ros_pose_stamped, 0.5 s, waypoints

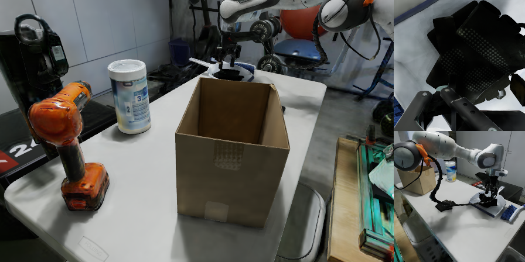R 719 -299 68, 1 0 -100, 46 89 0, 70. Camera 305 753 434, 39 -73 -56, -87 -49 3
pose: {position: {x: 0.7188, y: -0.2995, z: 0.0683}, orientation: {x: 0.237, y: 0.971, z: 0.001, w: 0.007}}
gripper: {position: 0.0702}

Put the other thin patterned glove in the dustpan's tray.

pose: {position: {x: 0.7073, y: -0.2972, z: 0.0818}, orientation: {x: -0.161, y: 0.987, z: -0.001, w: -0.003}}
gripper: {position: 0.0700}
